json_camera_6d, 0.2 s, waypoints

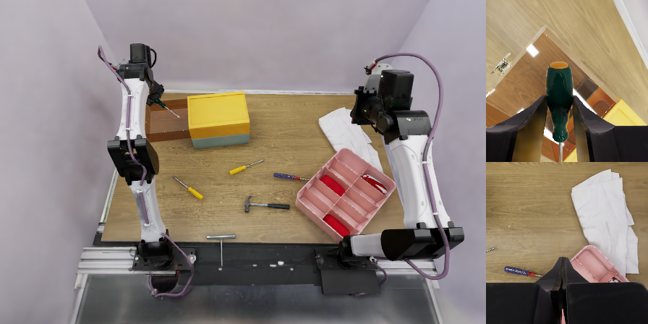R 333 -151 802, -4 -42 91, 100 -3 3, 0. L -329 -235 989, -30 -5 95, 61 -78 15, 25. Camera 961, 1 -49 -87
{"right": {"position": [0.333, -0.151, 0.802], "rotation": [-0.019, -0.907, -0.421, 0.999, -0.033, 0.026], "gripper": 0.000}, "left": {"position": [-0.329, -0.235, 0.989], "rotation": [-0.736, -0.622, -0.267, 0.607, -0.781, 0.147], "gripper": 0.025}}

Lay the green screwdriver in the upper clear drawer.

{"right": {"position": [0.333, -0.151, 0.802], "rotation": [-0.019, -0.907, -0.421, 0.999, -0.033, 0.026], "gripper": 0.000}, "left": {"position": [-0.328, -0.222, 1.012], "rotation": [-0.741, -0.625, -0.246, 0.605, -0.780, 0.160], "gripper": 0.000}}
